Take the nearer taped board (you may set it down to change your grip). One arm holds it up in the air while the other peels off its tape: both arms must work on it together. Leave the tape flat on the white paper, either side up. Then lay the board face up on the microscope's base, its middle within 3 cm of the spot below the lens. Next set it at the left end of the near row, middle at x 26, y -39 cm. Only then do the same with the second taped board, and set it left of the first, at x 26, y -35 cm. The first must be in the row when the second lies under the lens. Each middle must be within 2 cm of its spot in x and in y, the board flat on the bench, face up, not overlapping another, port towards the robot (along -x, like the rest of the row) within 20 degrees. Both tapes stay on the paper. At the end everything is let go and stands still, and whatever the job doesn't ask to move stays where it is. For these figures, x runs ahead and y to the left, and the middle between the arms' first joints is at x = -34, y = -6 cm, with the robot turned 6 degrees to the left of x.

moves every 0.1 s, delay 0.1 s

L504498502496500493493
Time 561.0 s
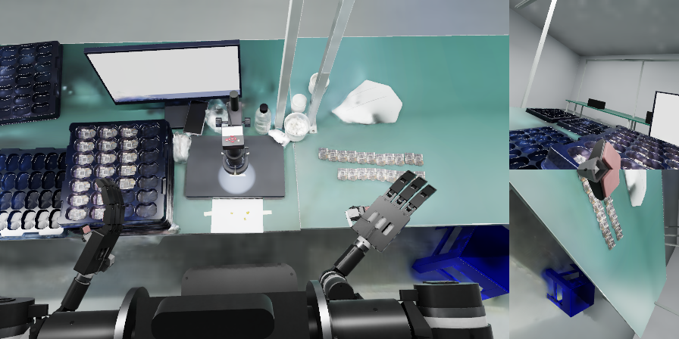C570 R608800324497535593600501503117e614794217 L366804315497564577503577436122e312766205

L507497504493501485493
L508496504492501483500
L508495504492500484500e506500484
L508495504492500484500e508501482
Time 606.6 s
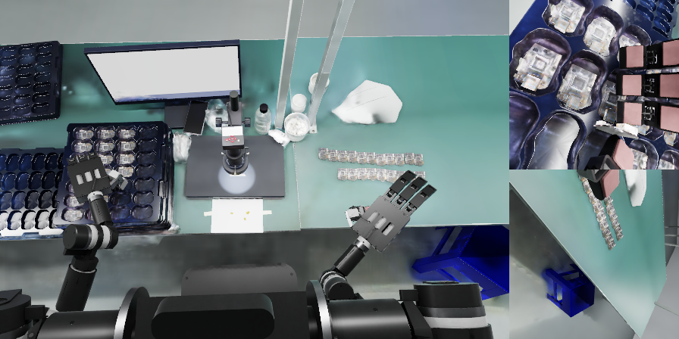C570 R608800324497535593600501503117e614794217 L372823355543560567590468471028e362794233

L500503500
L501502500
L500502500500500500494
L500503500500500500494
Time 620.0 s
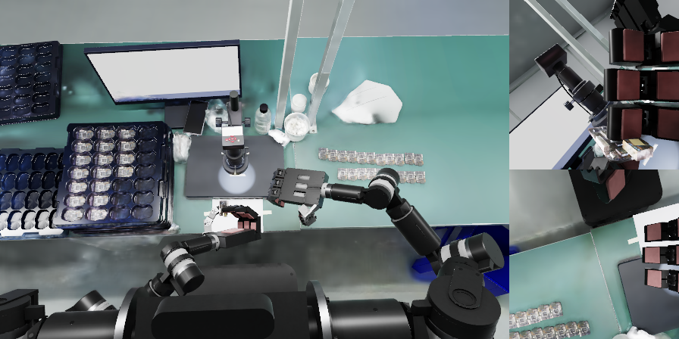C570 R540811326451563441475555580077e644776278 L484819333477574563409506459000e402794231

R494501500498495500500 L502513504
R494500501498496500500 L502513503
R494501501498496500500 L502513503
R496501500499497500500 L502509502e494501508
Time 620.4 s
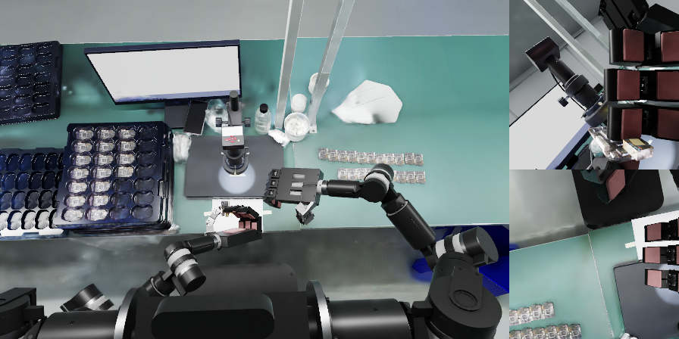C570 R538811326455562436470557576077e641776281 L485825335477574563409506459000e398795235

R496500500498497500500 L502510502e493501510
R495500500498496500500 L502512504
R494500501498495500500 L502513503
R494501501498495500500 L502513503
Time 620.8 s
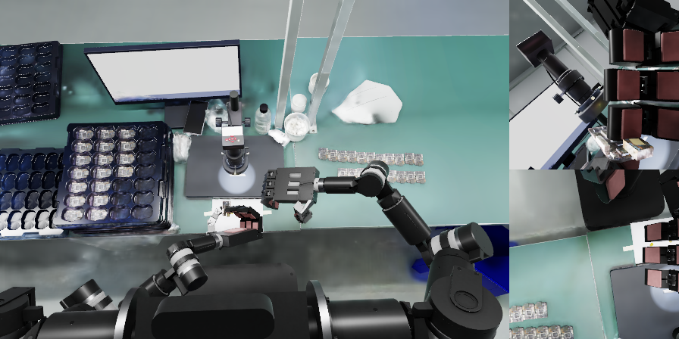C570 R536811326459560431465559573077e638775284 L486830336477574563409506459000e396795237

R494501501498496500500 L502513503
R494501500498496499500 L503513503
R494500500498496500500 L503512503
R495500500499497500500 L502509502e498500506
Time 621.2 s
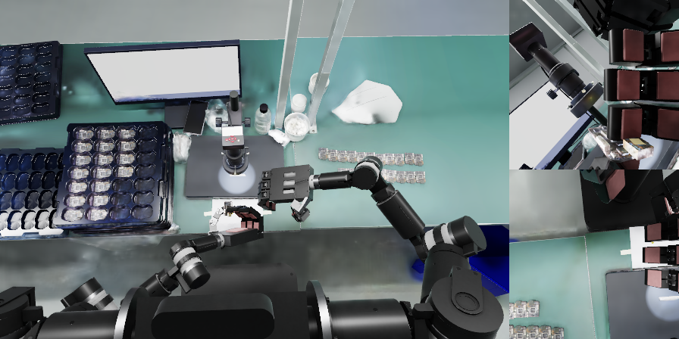C570 R533812326464558427461562568077e634774288 L487836337477574563409506459000e397795238

R496501500499497500495 L501508501
R496500501499497500495 L501509502
R496500501499498500500 L502509502
R497500500499497500500e490503502 L502507502
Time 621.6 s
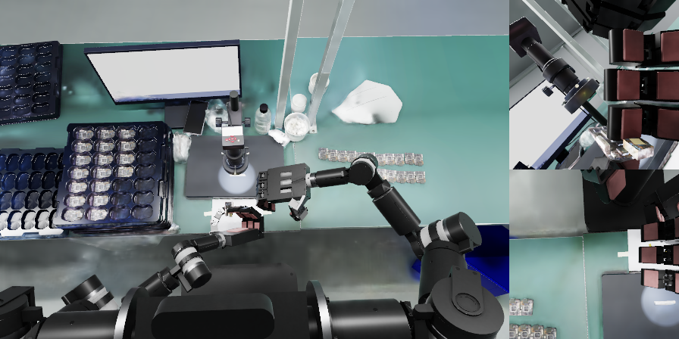C570 R532812326467557425458563566072e631774290 L488840338477574563409506459000e397795240

R497501500e489503502 L501506502
R496500500499498500500 L501506502
R498500500 L501506501
R498500500499498500500 L501505501
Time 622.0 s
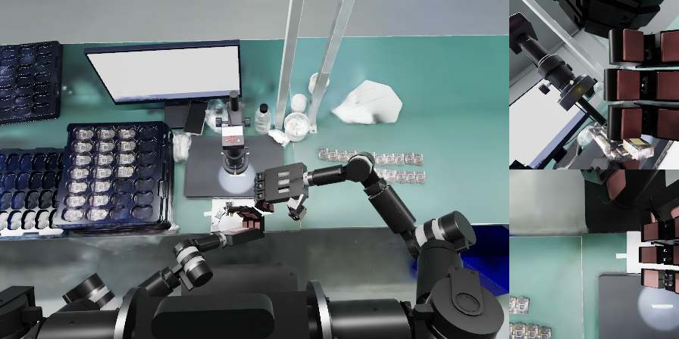C570 R530812326470556423456564563072e628775291 L488843339477574563409506459000e397794241

R498500500 L501504501
R498500501 L501503501
R498501500499499500500 L501503501
Re492502500 L501503501e505499497
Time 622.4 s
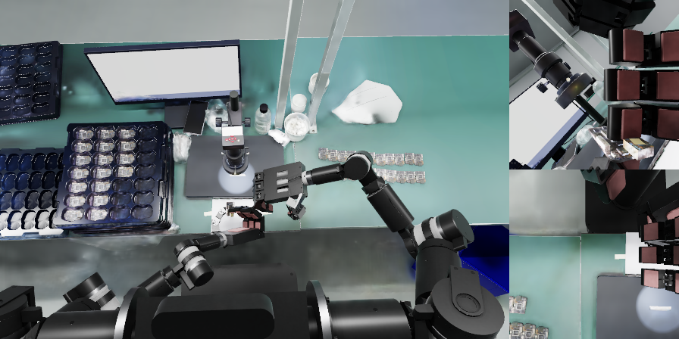C570 R530812326471555422455565562072e626774292 L488844339477574563409506459000e398794241

R499500500500499500500e492503499 L501503501e505499496
R498500500 L501503500
R498500500499499500500 L501502500
L501502500
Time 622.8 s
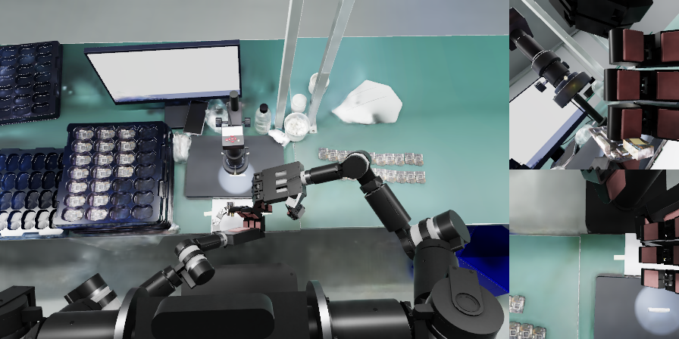C570 R529812326472554421454565561072e624775292 L489846340477574563409506459000e399794241

L501502500
R499500501500499500500 L501502501
L500502501
R499500500 L500502500
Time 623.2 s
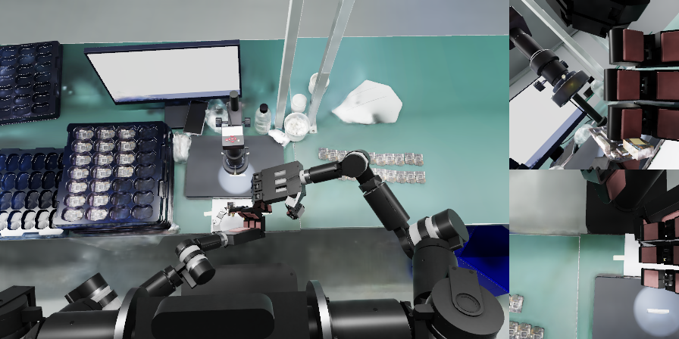C570 R529812326473554420453565560072e623775293 L489846340477574563409506459000e399794241

R499500500499499500500 L501502500
Re491502500 L501502501
R498500500500498500500e491503499 L501502501
R497500500 L501502500
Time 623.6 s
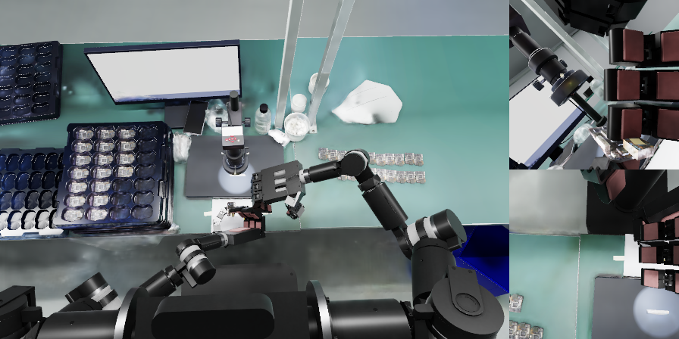C570 R529812326474554420453566559071e622775293 L489848340477574563409506459000e399794241

L500501500
hold
hold
hold
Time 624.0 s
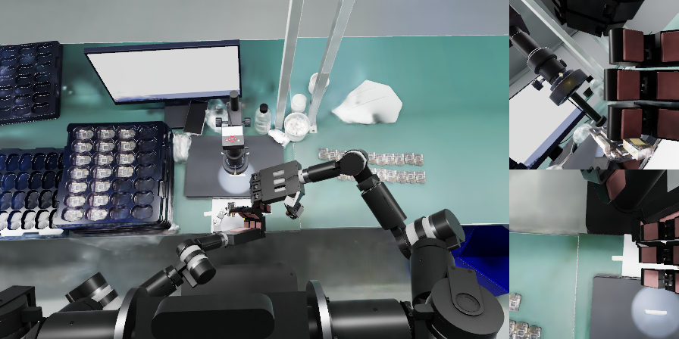C570 R528812326475554419452566558071e621775293 L489848340477574563409506459000e400794241

hold
hold
hold
R494501500 L500501500
R489501501 L500503500
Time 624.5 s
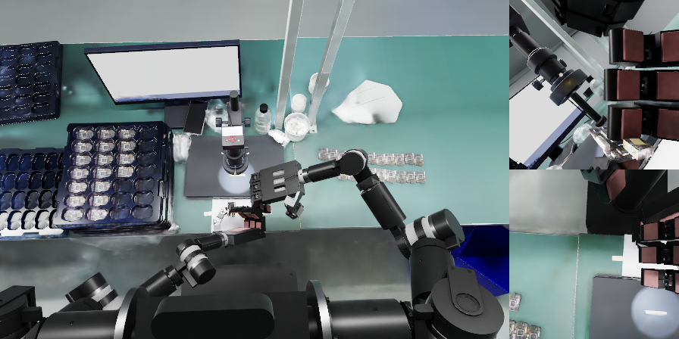C570 R528812326475553419452566558071e620775293 L489848340477574563409506459000e400794241

R487501501 L500503500
R486501502 L500503500
R486501502 L500503499
R486501501 L501503499
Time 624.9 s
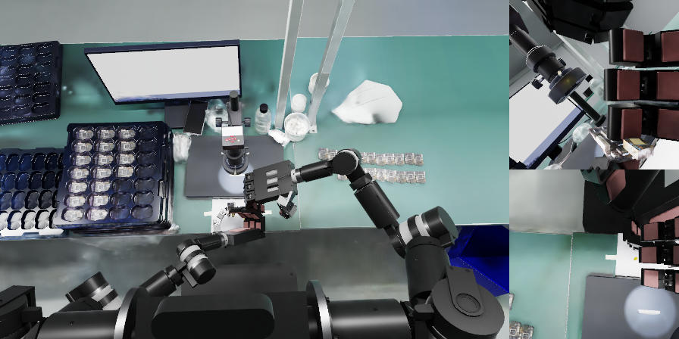C570 R522813327475553419452566558071e616775294 L489849340477574563409506459000e400794242

R488500501500501500500e487504498 L501502499
R488500502e486504497 L500502500
R486501501 L500502500
R486501501 L500502500
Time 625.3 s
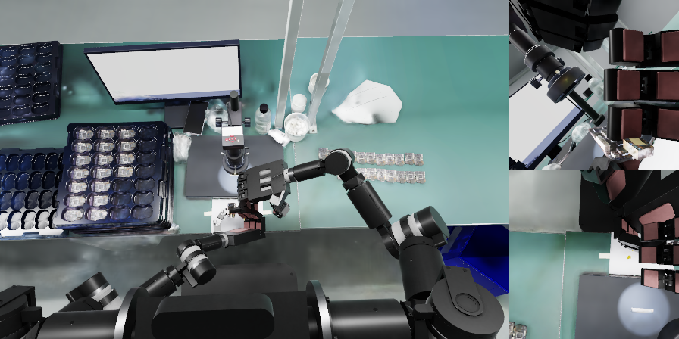C570 R516813327474553419453566559071e610776294 L489850340477574563409506459000e400794242

R487501502501500501500
R486501502 L500502500
R486501501 L500502500
R489500501 L501501500
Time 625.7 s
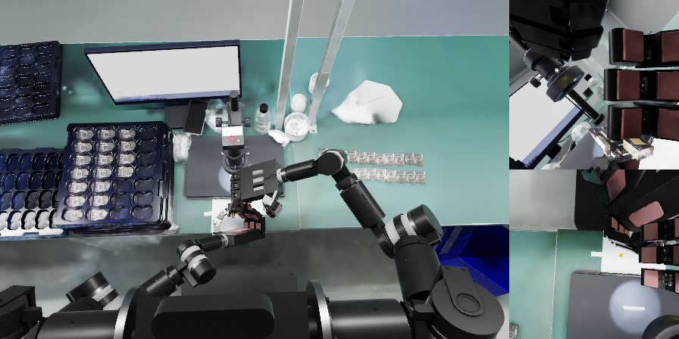C570 R511814328474554420452565559071e606776295 L489851340477574563409506459000e400794242

R489503500 L501501500
R488506500e485503496
R488506499e485504495
R487505499
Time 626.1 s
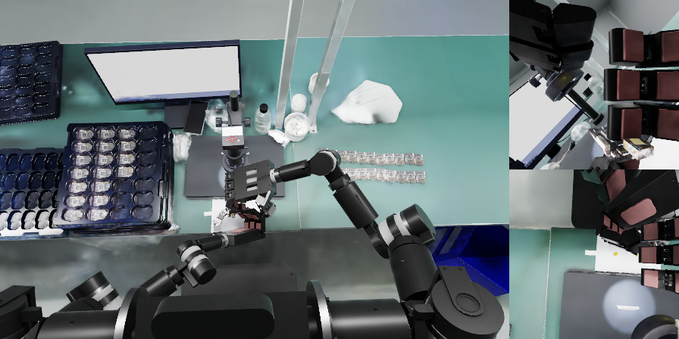C570 R506816328474554420452565559071e601776294 L489851340477574563409506459000e400794242

R487506500
R488506499
R488506499
R488506499
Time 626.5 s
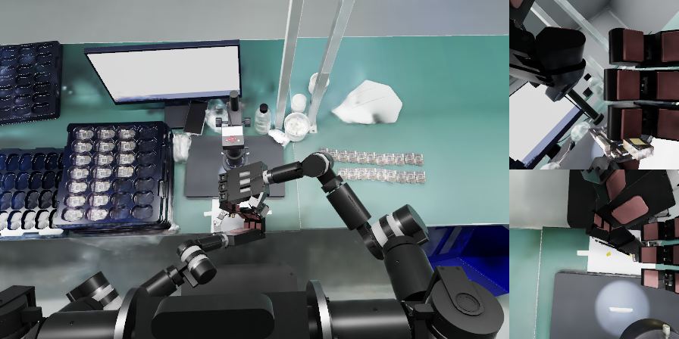C570 R500818328474554420452565559071e596777294 L489851340477574563409506459000e400794242

R488506499
R487506500
R487506500
R488506499
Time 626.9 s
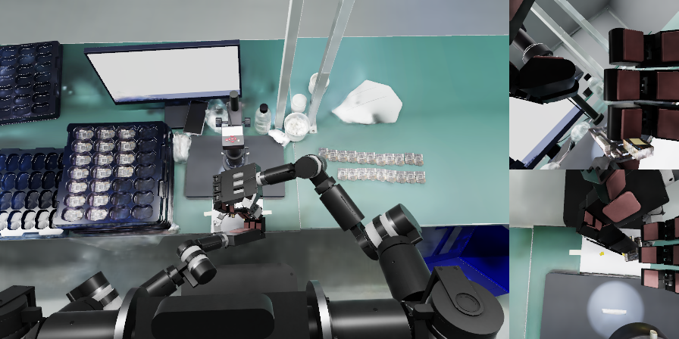C570 R495821328474554420452565559071e591776293 L489851340477574563409506459000e400794242

R489506499e486501495
R489507501e485501495
R488507500
R488507500
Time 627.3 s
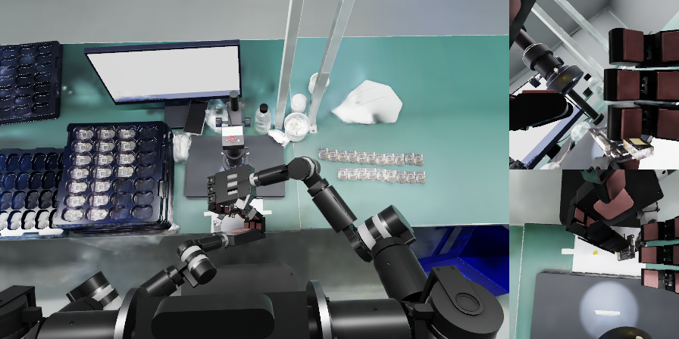C570 R490824328474554420452565559071e586776292 L489851340477574563409506459000e400794242

R488507501
R488507501
R491506500
R491506500
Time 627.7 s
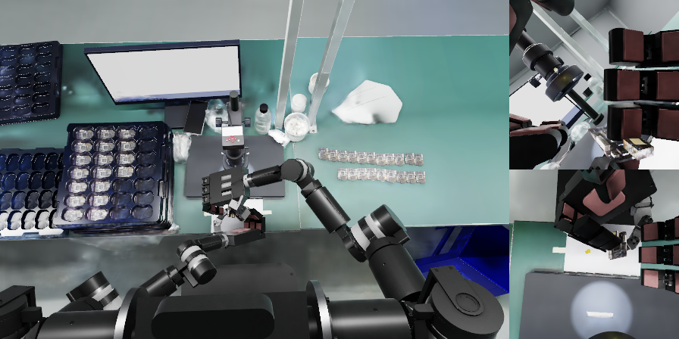C570 R485827328474554420452565559071e581775292 L489851340477574563409506459000e400794242

R490507501
R489507501
R488507501
R488507501
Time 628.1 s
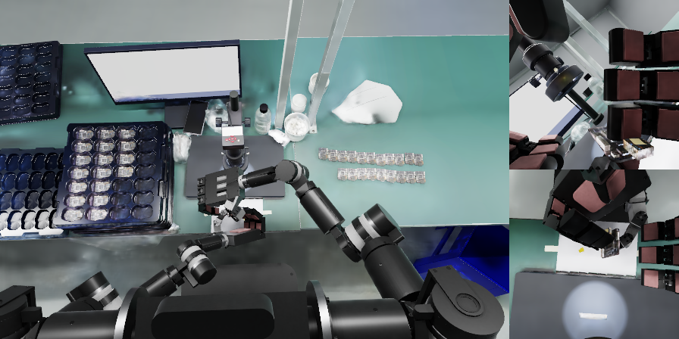C570 R481830328474554420452565559071e576774291 L489851340477574563409506459000e400794242

R488507501
R491505500
R493507500
R494511501
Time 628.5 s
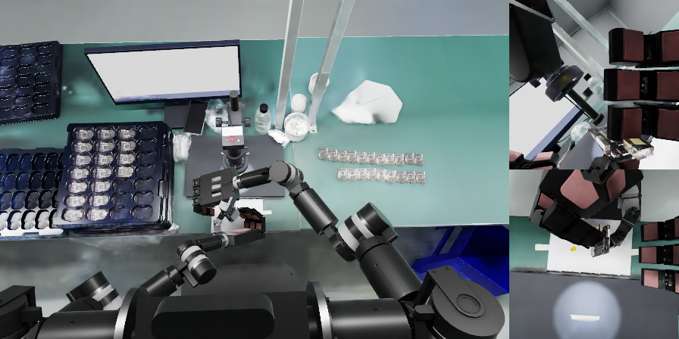C570 R477833329474554420452565559071e571772291 L489851340477574563409506459000e400794242

R494512500
R493512500
R493511500
R494510500
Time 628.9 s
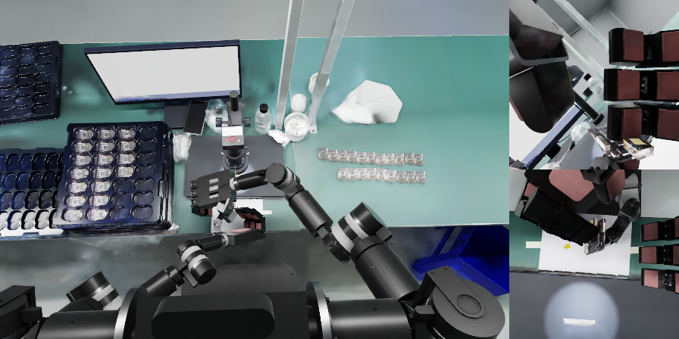C570 R474839329474554420452565559072e567770290 L489851340477574563409506459000e400794242

R496506500
R501505499
R504507499
R505508499
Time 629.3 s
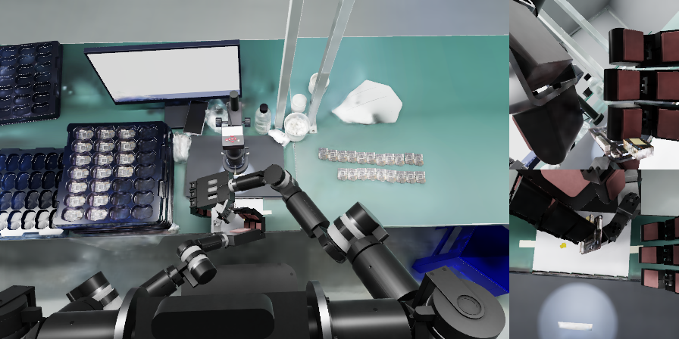C570 R473842329474554420452565559072e564769290 L489851340477574563409506459000e400794242

R504507500
R504506500
R503505499
R503505499
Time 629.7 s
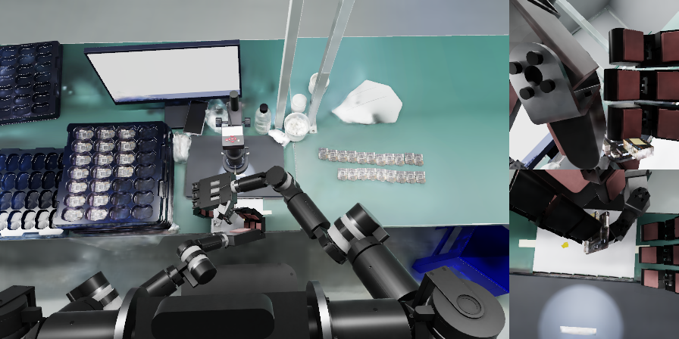C570 R475845329474554420452565559072e564770290 L489851340477574563409506459000e400794242

R502503500
R502503499
R503503498
R503503498
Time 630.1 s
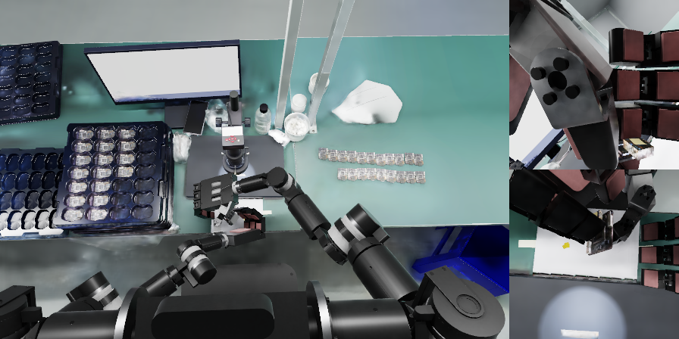C570 R476846328474554420452565559072e564770289 L489851340477574563409506459000e400794242

R502503499
R502502499
R502502499
R502503499
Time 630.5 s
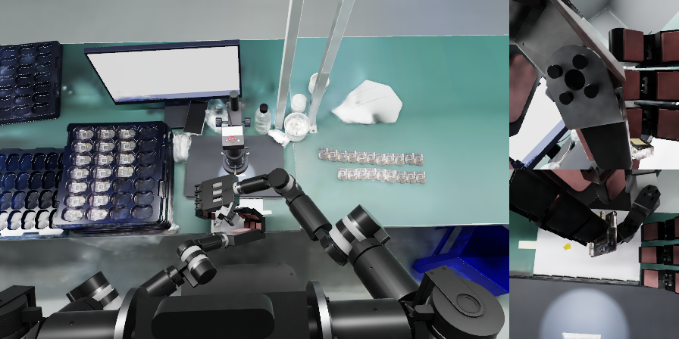C570 R477847328474554420452565559072e565771289 L489851340477574563409506459000e400794242

R502502499
R502502499
R502502499
R501502499
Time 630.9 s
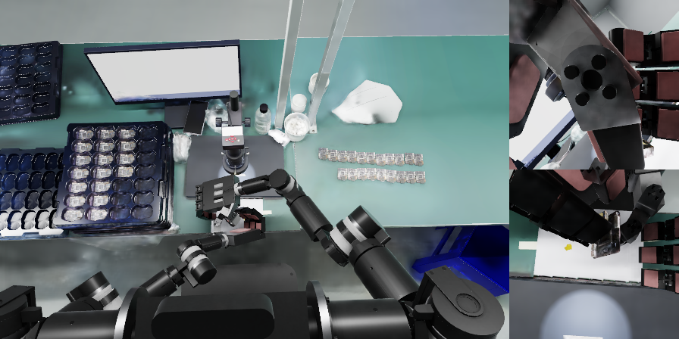C570 R478848327474554420452565559072e566772288 L489851340477574563409506459000e400794242

R501502499
R502502499
R502502499
R502502499
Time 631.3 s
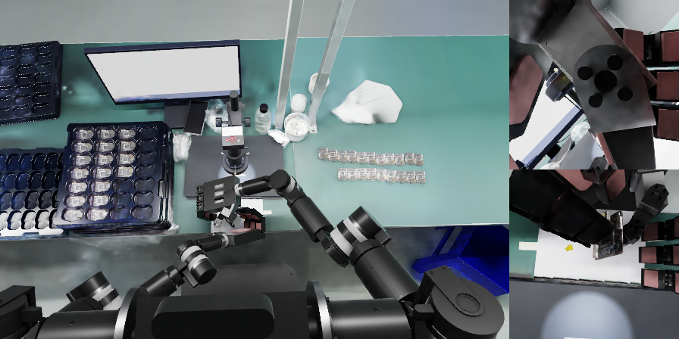C570 R478849327474554420452565559072e566772288 L489851340477574563409506459000e400794242

R502502499
hold
hold
hold
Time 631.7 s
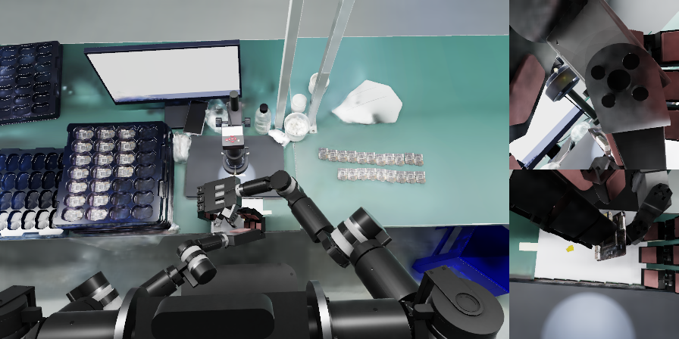C570 R479849327474554420452565559072e567773288 L489851340477574563409506459000e400794242

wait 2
R500502500
R500503499
R500502499
R500502499
R500502499
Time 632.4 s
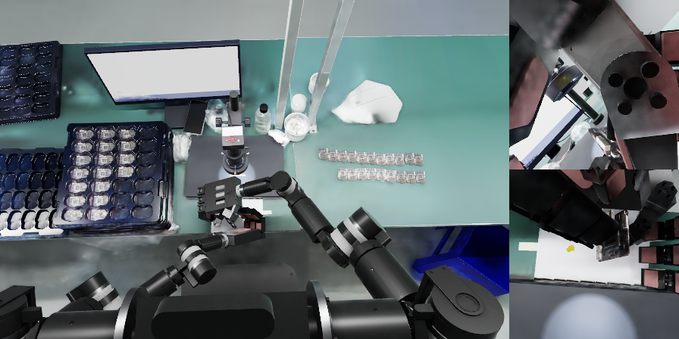C570 R479850327474554420452565559072e567773287 L489851340477574563409506459000e400794242

R500502499
R500502499
R500502500
R500502500
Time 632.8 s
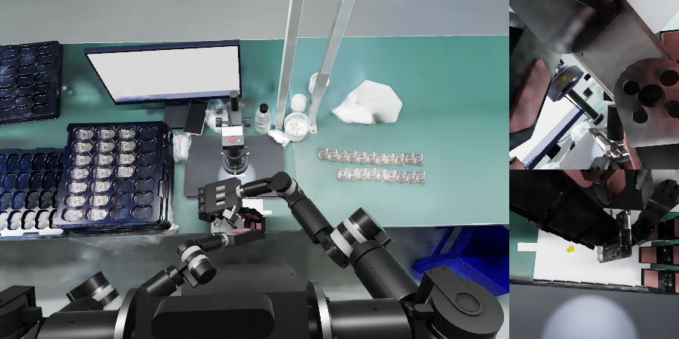C570 R479851326474554420452565559072e566773287 L489851340477574563409506459000e400794242

R500501501
R500502501
hold
R500501500
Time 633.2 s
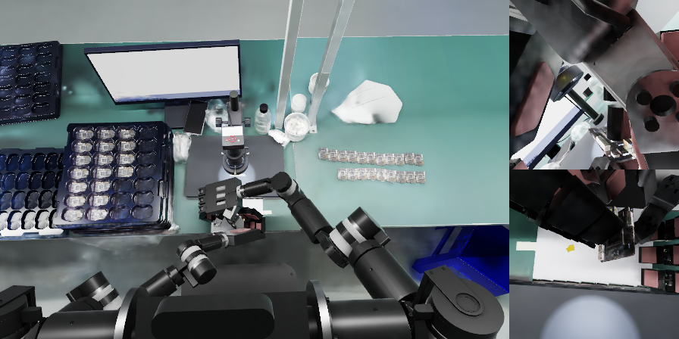C570 R480852327474554420452565559072e566772287 L489851340477574563409506459000e400794242

R499501501
R499501502
hold
hold
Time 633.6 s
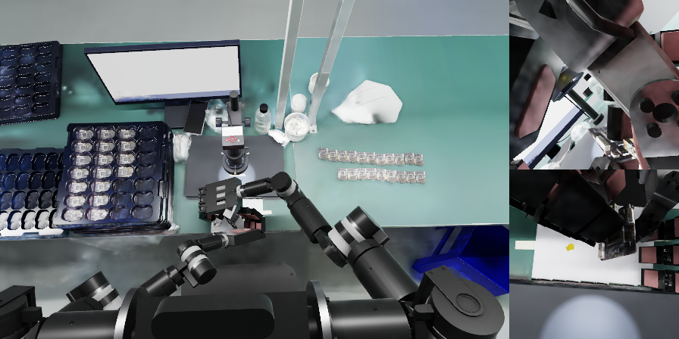C570 R479853327474554420452565559072e565771288 L489851340477574563409506459000e400794242

hold
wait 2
R499500501
R499500502
hold
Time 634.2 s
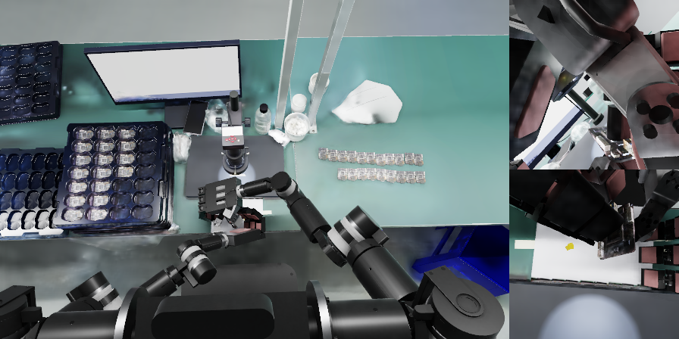C570 R479853327474554420452565559071e564771288 L489851340477574563409506459000e400794242

R500500502
R500500502
R500499502
R500499502
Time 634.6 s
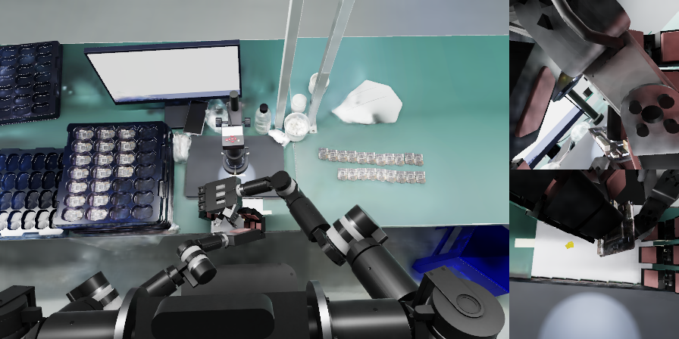C570 R479853328474554420452565559071e563770289 L489851340477574563409506459000e400794242

R500499502
R501499502
hold
hold
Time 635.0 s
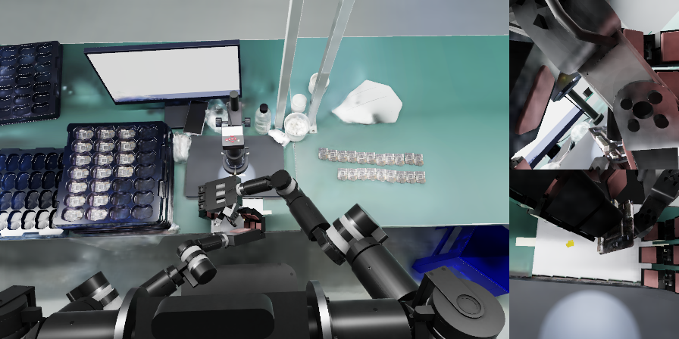C570 R479852329474554420452565559071e563769289 L489851340477574563409506459000e400794242

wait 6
R501499500
hold
R502499500
R503498499
R503498500
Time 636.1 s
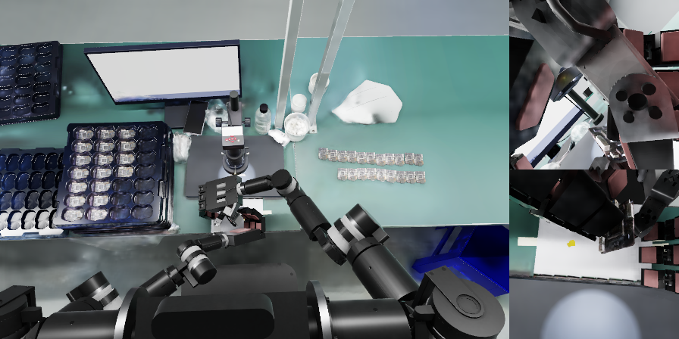C570 R480852329474554420452565559071e564770289 L489851340477574563409506459000e400794242

R502498500
R502498500
R502499500
hold
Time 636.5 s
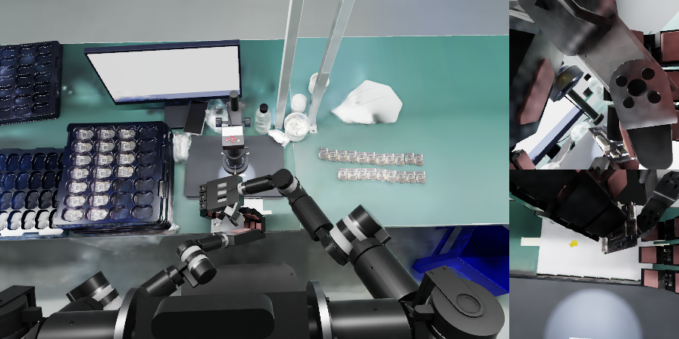C570 R481851329474554420452565559071e566771289 L489851340477574563409506459000e400794242

hold
hold
hold
hold
hold
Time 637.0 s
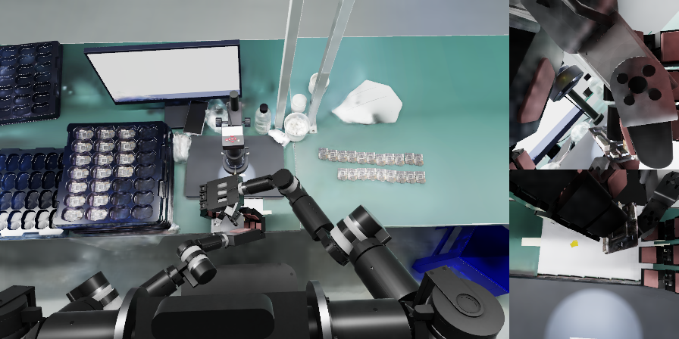C570 R481851329474554420452565559071e566771289 L489851340477574563409506459000e400794242

hold
R499498500
R497497499
R496497498
R495496498
R494495498
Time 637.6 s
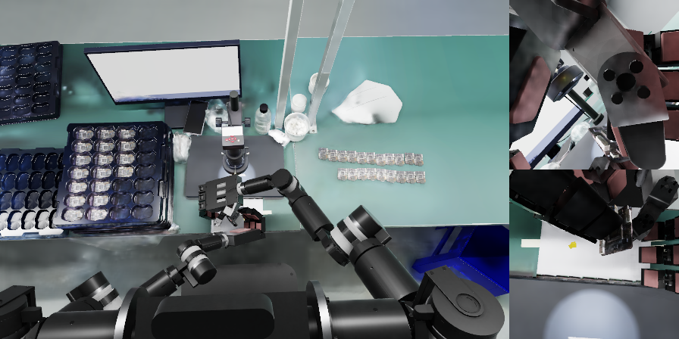C570 R480850328474554420452565559071e566771289 L489851340477574563409506459000e400794242

R493495498
R496498499
R498499500
hold
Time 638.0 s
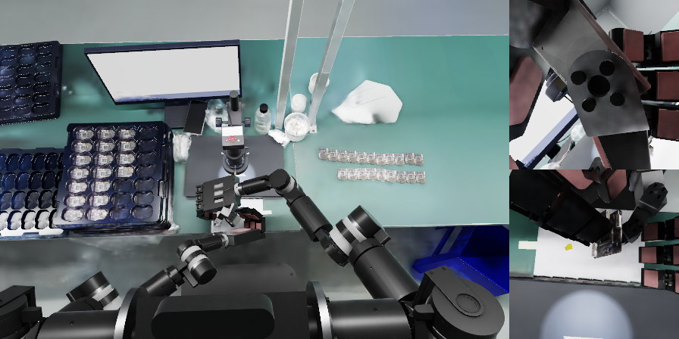C570 R478848328474554420452565559071e565771288 L489851340477574563409506459000e400794242

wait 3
R497495502
R494490504
R494491504501501500500
R494491502
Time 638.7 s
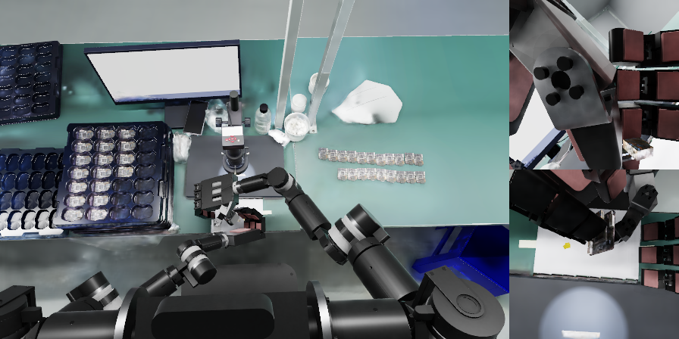C570 R476846329473554420452565560071e565770289 L489851340477574563409506459000e400794242

R494489501
R494488501
R494489501
R500489501
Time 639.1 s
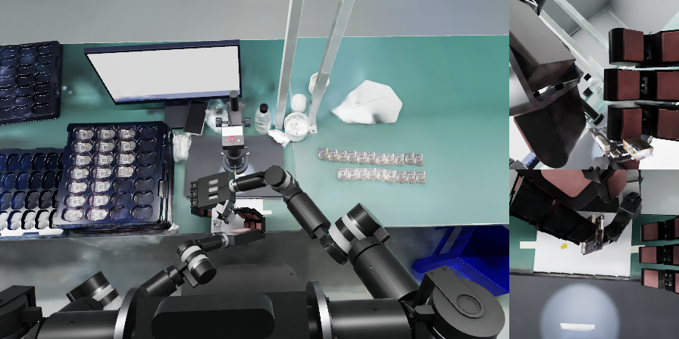C570 R473841329473554420453565560071e565770290 L489851340477574563409506459000e400794242

R505488500
R507488500
R507489500
R507489500
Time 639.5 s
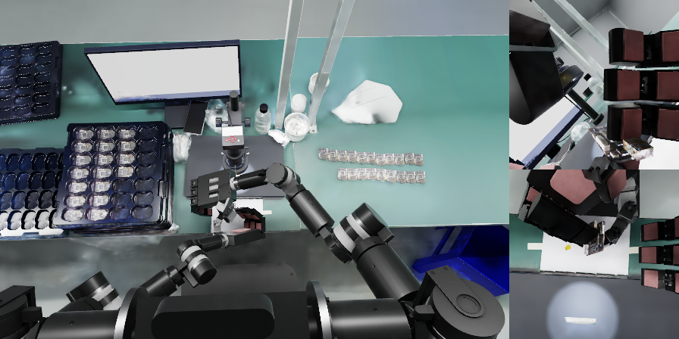C570 R475836329473554420453564560071e569771290 L489851340477574563409506459000e400794242

R506490499
R508492499
R511493499
R512493500
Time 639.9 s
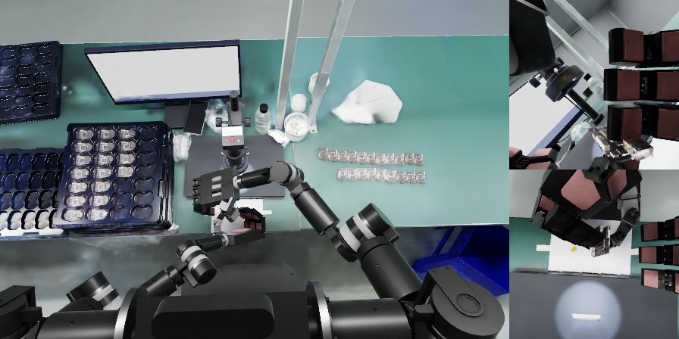C570 R478831328473554421453564560071e574773291 L489851340477574563409506459000e400794242

R512493500
R512493499
R512493499
R509494499e505503497
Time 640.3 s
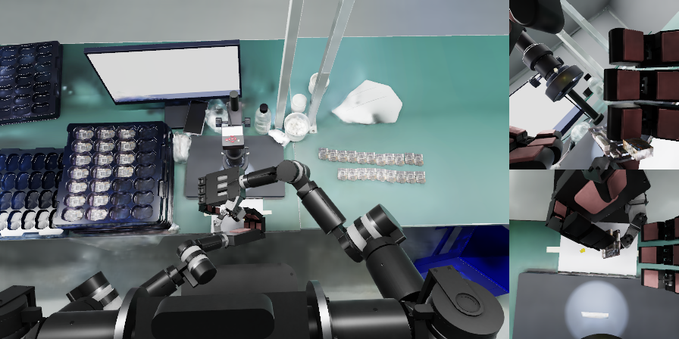C570 R483828328473554421453564560071e579775291 L489851340477574563409506459000e400794242

R510494499e505503497
R511493499
R512493500
R512493499
